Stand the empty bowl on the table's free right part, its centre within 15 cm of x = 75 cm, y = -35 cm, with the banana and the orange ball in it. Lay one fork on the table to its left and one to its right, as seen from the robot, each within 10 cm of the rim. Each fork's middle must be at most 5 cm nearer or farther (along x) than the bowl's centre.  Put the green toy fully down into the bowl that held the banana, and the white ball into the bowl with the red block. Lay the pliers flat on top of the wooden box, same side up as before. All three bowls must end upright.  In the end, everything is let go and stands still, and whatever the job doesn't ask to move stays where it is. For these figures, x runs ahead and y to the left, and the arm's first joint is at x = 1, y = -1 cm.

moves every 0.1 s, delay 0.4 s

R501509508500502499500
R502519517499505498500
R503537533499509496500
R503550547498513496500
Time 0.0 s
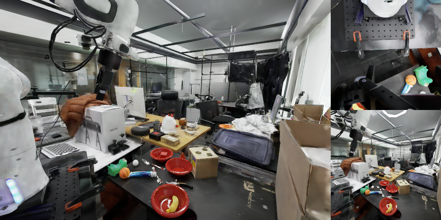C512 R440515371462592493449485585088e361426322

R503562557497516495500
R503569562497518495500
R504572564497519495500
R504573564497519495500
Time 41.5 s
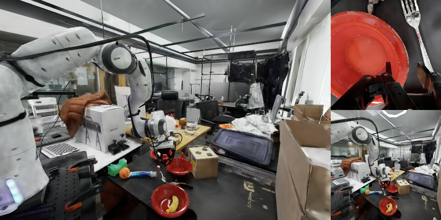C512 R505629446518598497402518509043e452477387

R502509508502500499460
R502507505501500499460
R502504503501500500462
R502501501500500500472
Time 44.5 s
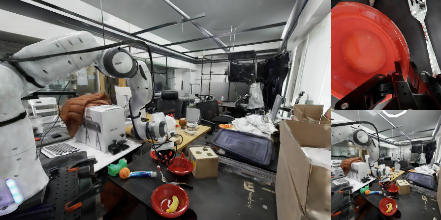C512 R506631448519598499402519509018e452481388

hold
R500485500
R500470500
R500448500
R498432499
R498422494
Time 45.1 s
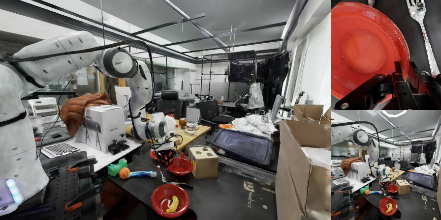C512 R506631448519598499402519509018e452479388

R498419489
R502421479498500503490
R506425471498500503490
R515438457498499503490
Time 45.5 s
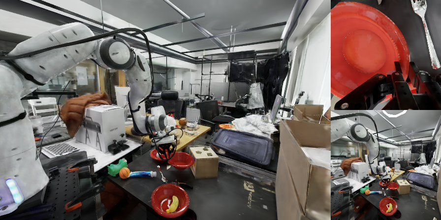C512 R508615450521598500403521509017e449469384

R521449447498499503490
R527468439499499503486
R529484436499499504488
R530501437499499504495
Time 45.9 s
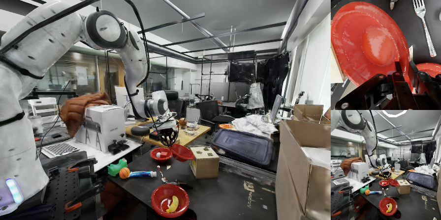C512 R512593445521598500403521510015e446454376

R530512440500499504500
R500500500500500500500
R500500500500500500500
R494499512
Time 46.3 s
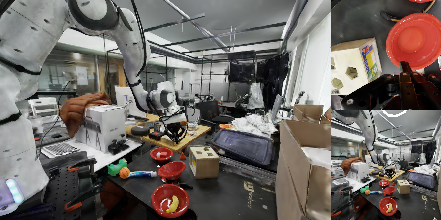C512 R523585425521598497403521510001e445447366

R498499504
R502499498
R502499498
hold
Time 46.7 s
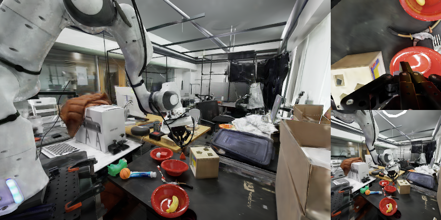C512 R524586420521598497403521509001e446447363

R499499502
R499499503
hold
hold
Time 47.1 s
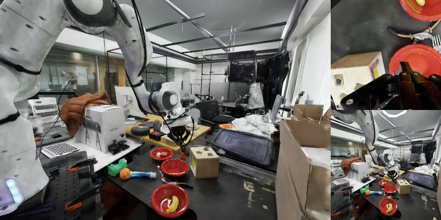C512 R525586419521598496403521510001e445447363

hold
hold
hold
hold
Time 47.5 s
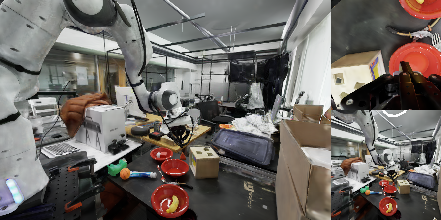C512 R525586420521598497403521511001e445447364

hold
hold
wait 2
R492510511500502500514
R483521521500505501505
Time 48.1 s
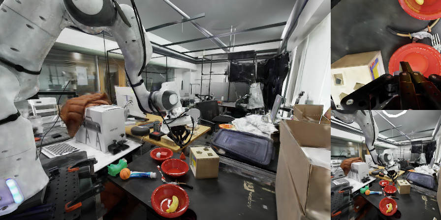C512 R525586419521598496403521510001e445447364

R467540538501509501513
R456556551501512502505
R451566559502514501518
R453570563503515500510
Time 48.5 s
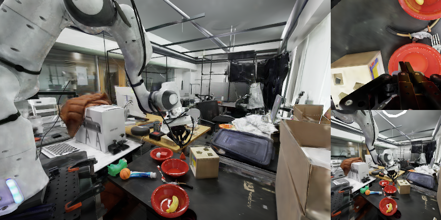C512 R523586421521598496403521510012e445448366

R461565557503514499516
R469559551503512499509
R481546538503510498511
R490536529503508498505
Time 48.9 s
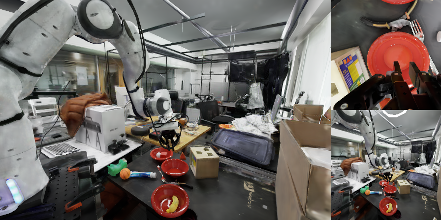C512 R507601436516598493404517522028e444454377

R498524518503506498505
R502517511503504499500
R505510505503503499500
R506507502503502499500
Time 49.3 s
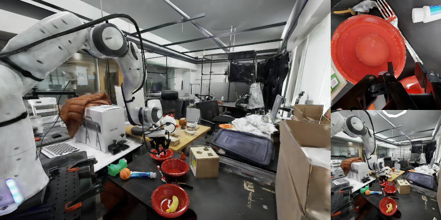C512 R496614448515599492406517530041e443463389

R504506502503502499500
R502507502503502499500
R501507503503502499500
R500507503503502499500
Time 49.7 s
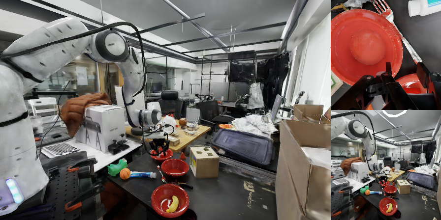C512 R497616449516598492407517531043e443466391

R500507503502502500500
R500507503502502500500
R500507503
R500506503
R501504502
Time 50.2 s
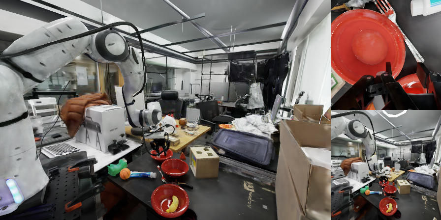C512 R498616449516598492407518532043e443466391

R501502501
hold
hold
hold
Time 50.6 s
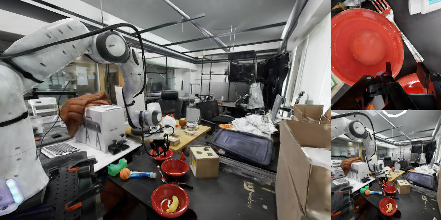C512 R497618450516599493407517534043e444467391

hold
hold
hold
hold
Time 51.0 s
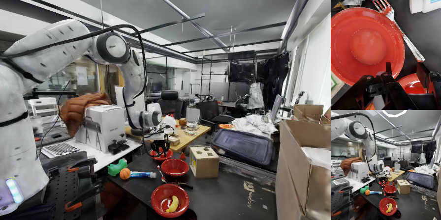C512 R498618450516598493407517534043e444468391

hold
hold
hold
R501514497
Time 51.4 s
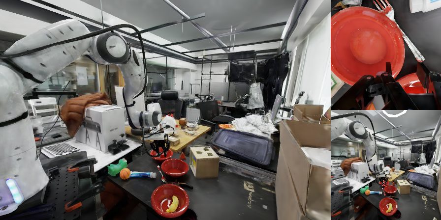C512 R498618450516599494407517534043e445468391

R503528496
R505538496
R509543498
R510537500
R510528502
R509516503
R508508503
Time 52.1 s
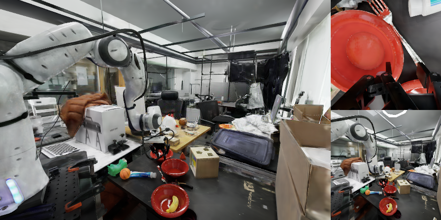C512 R497625448514599493407516534043e446473392

R508503503
R507501502
R506501501
R505501500
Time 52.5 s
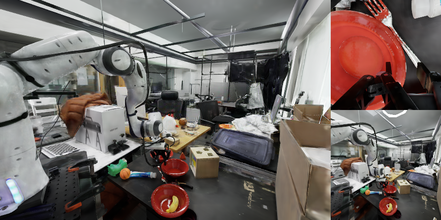C512 R498632448514599493407515534043e448479393

R504502500500499498460
R502502501500499498460
R500501502500499499462
R499500502500500499472
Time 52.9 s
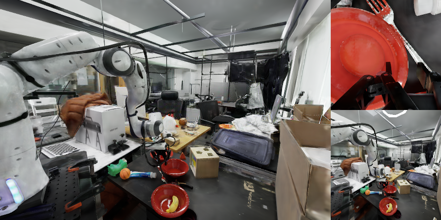C512 R499632449515599494407516534043e448479393

R500499501500500500482
R500500500500500500483
R500500499500501500483
hold
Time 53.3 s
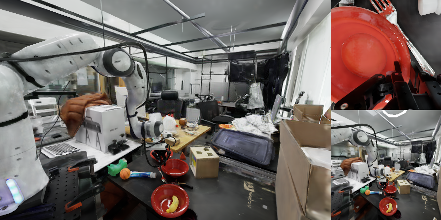C512 R500633449516598494407517533018e447480394

hold
hold
hold
hold
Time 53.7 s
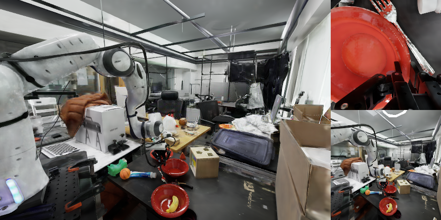C512 R500633449516598494407518533018e447480394

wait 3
R499484499
R499468499
R498449495
R495433490
R489430474
R484432459498500503490
R481447441498499504490
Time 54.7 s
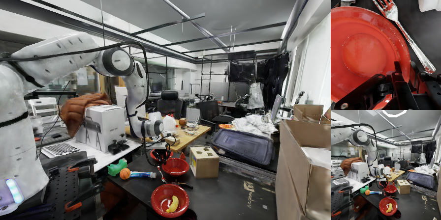C512 R501629450518598495408518534018e446476393

R480461430498498504490
R491474426499498504490
R503482428500497503490
R519488434500497502490
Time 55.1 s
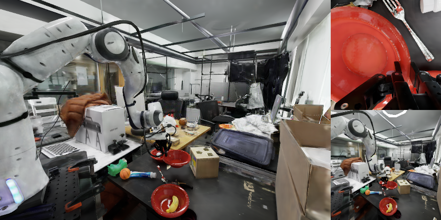C512 R502612444519598495409520536018e444463388

R530492441500496501490
R538495449500496501490
R543497455500496500490
R548499460501496500490
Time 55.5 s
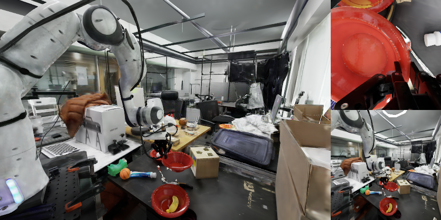C512 R503608424516598493409518537018e444455379

R552503465501496501490
R554507468502496502490
R554510468501497502490
R555513468501497503490
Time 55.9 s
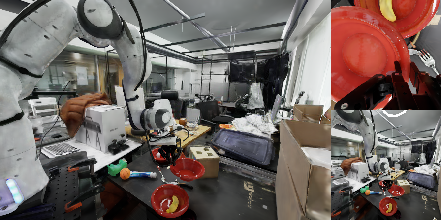C512 R516607407517598492409519536018e449455370

R554516469501498503490
R553522472501498503490
R551528473501498503490
R542540480502498503490
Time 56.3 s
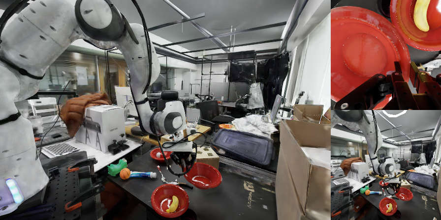C512 R532608395518598493408520535018e455460362

R533549487502498502490
R521550496502498502490
R513548502502498502490
R510535504502498501490
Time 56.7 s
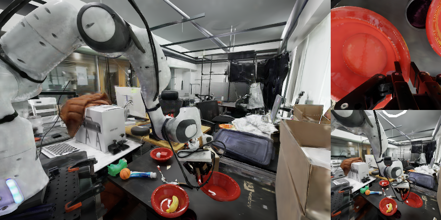C512 R546615385518598492408520535018e461470357

R510524504502498501490
R510512504
R509504504
R507500504
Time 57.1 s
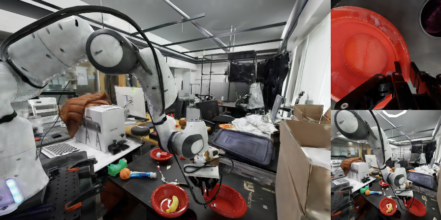C512 R549629383516598492408518535018e466482355

R504499503
R503499503
R502499503
R501500502501499501519
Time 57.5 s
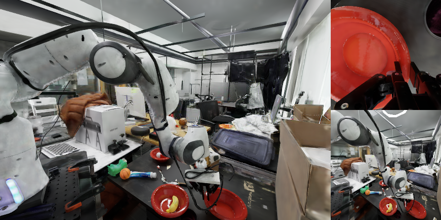C512 R551632383517598492408518535018e467486356

R500500501501499501519
R499500499500500501519
R499500498500500501509
R499500498
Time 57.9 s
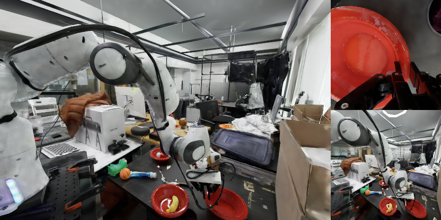C512 R552632384517598494408518534018e467487356

hold
hold
hold
hold
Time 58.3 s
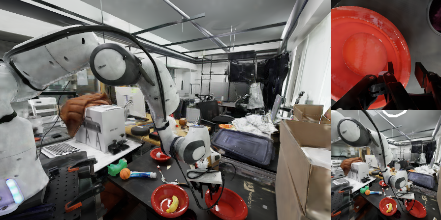C512 R552632384516599494407517533037e467487355

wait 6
R496487503
R491474506
R475466522500495501500
R458461535499490503500
R441466550499484504500
R430472558498480505500
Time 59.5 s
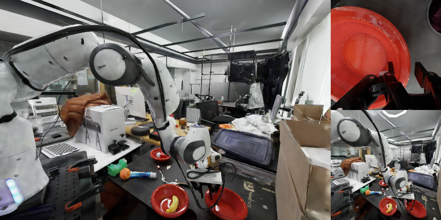C512 R552631385516599495407517533036e466485355

R425480560497478506500
R424485559497477506500
R426488557497476505500
R429489556498476505500
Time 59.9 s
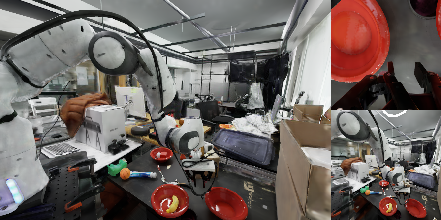C512 R541624400513599498403513522036e464478359

R431490555498477504500
R433491555498477504500
R441494548498479503500
R448498542497481503500
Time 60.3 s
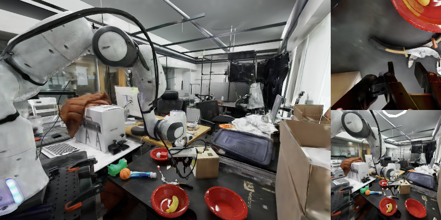C512 R519622421506600501400506499036e460472367

R464506526498485501500
R477513515498488501500
R493516500498493500500
R504517492499496499500
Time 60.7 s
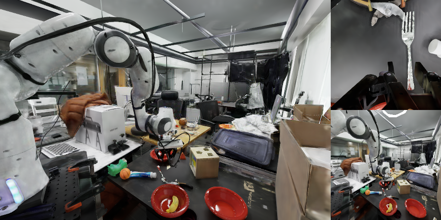C512 R500621440500600502402501478036e457471373

R509510492499498498500
R509503493
R507500496
R505499497
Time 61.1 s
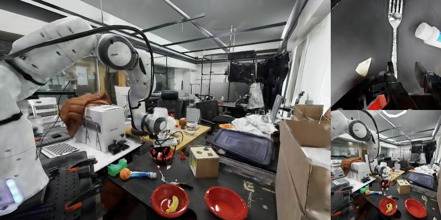C512 R493624443498600500405498470036e456472377

R504499498
R503500497
R503500497
R503500497
